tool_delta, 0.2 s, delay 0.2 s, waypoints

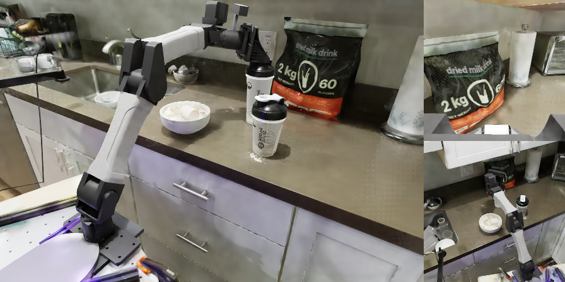R 171 207 893, 98 14 14, 14 0 -99, 40. Camera 427, 1 50 87, 100 -1 0

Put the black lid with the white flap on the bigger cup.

R500500500501500501526
